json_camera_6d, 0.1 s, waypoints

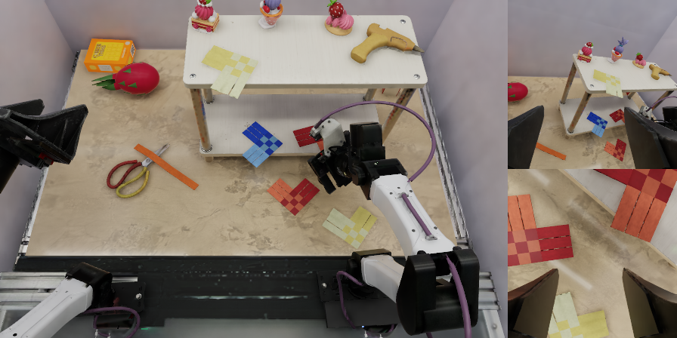R 196 3 962, -33 -13 94, 78 -60 18, 71. L -278 -85 531, 31 -88 35, 89 13 -44, 86. Camera 956, 1 -46 -89
{"right": {"position": [0.196, 0.003, 0.962], "rotation": [-0.541, -0.785, -0.302, 0.775, -0.605, 0.184], "gripper": 0.071}, "left": {"position": [-0.278, -0.085, 0.531], "rotation": [-0.341, -0.451, -0.825, 0.888, 0.135, -0.440], "gripper": 0.086}}

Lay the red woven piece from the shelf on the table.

{"right": {"position": [0.201, -0.033, 0.958], "rotation": [-0.249, -0.886, -0.391, 0.932, -0.329, 0.152], "gripper": 0.071}, "left": {"position": [-0.278, -0.085, 0.530], "rotation": [-0.341, -0.450, -0.825, 0.887, 0.135, -0.441], "gripper": 0.086}}
